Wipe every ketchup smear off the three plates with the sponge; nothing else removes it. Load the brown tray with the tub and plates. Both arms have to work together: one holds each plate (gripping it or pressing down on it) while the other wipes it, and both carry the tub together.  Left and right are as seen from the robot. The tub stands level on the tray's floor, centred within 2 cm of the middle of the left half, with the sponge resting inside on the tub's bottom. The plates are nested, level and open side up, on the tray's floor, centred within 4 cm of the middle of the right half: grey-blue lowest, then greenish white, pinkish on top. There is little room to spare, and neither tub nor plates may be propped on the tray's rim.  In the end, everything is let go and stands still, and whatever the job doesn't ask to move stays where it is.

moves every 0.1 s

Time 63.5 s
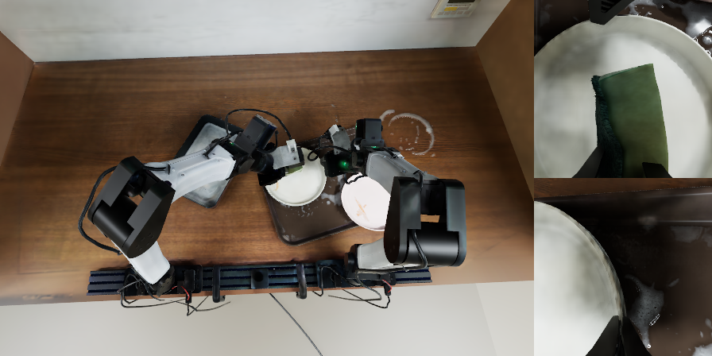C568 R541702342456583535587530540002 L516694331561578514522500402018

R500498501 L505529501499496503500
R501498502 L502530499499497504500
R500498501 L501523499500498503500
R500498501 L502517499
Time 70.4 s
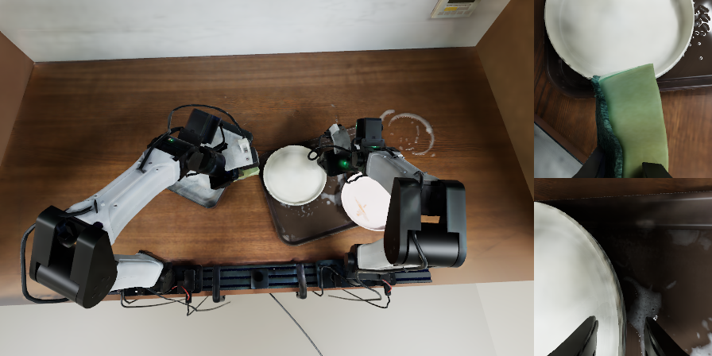C568 R541702343456583535587529540028 L486681323555582513524499403018

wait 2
R500493500
R500486500
R503474502
R506461509503500500500
R518451511504505499500
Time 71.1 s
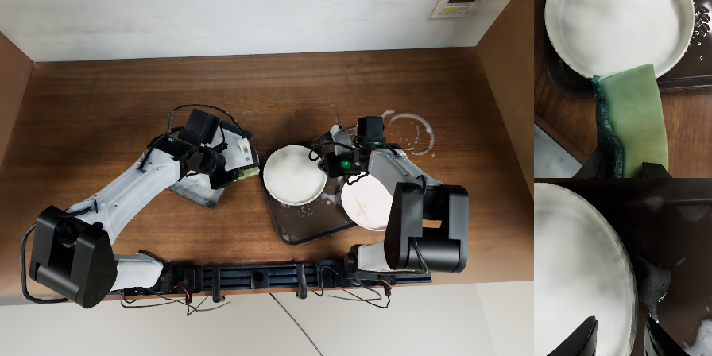C568 R542699339456585529587533536028 L486681323555582513524499403018

R530449507503509498500
R537458499501511497500
R539466496502510497500
R539472493501508496500
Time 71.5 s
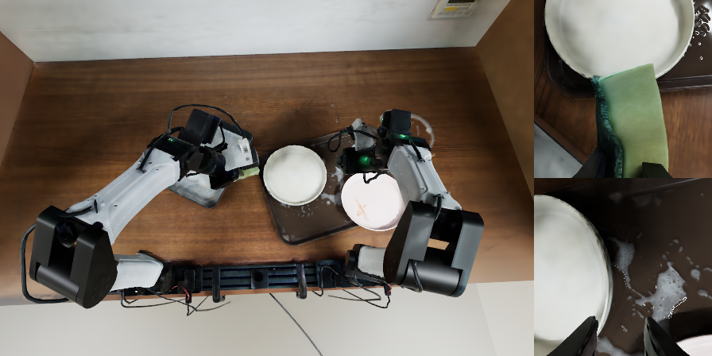C568 R553690335460587529591535521028 L486681323555582513524499403018

R539475491501508495500
R540475492502507495500
R541477491502507495500
R542478490501506494500
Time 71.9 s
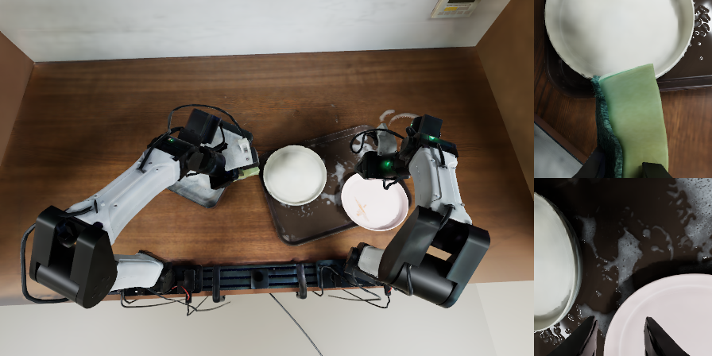C568 R565686329464589527593535507028 L486681323555582513524499403018

R542479488500506494500
R542480487500506493500
R542483486500506493500
R542486485499506494500
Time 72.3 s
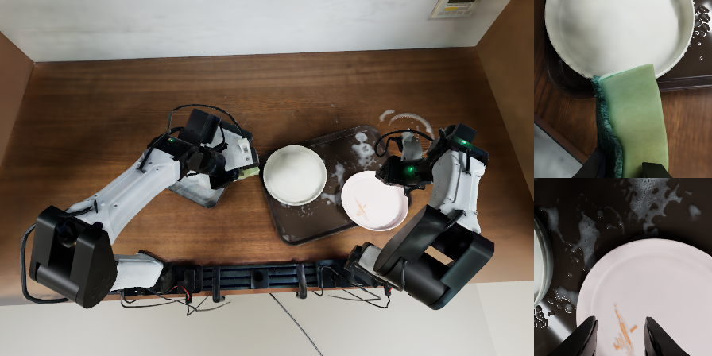C568 R578683323470591527594533495028 L486681323555582513524499403018

R542487484498506494500
R542489484497505494500
R539492484496505495500
R535493486497504495500
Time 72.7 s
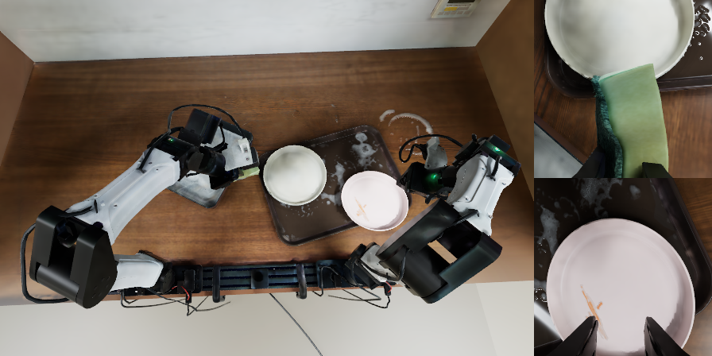C568 R590682317475593526594530484028 L486681323555582513524499403018

R529493488497503496500
R521493492498501496500
R519495494498501496500
R517496494498502496500
